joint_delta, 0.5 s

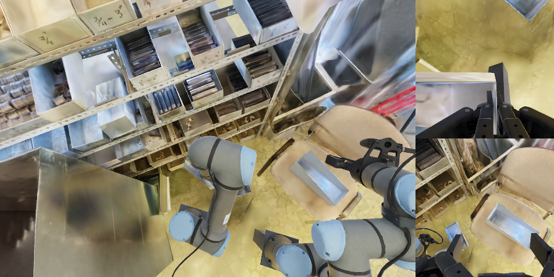R joints -72 -54 -111 -77 82 15, 377 -289 1094, 49 1 -87, 1 -100 0, 88. L joints -96 -132 -140 -17 103 14, 270 131 479, -30 25 -92, -42 -90 -11, 4. Camera 112 54 1760, 33 19 -93, 27 -96 -10

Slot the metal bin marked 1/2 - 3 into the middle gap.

L481812539092470572496
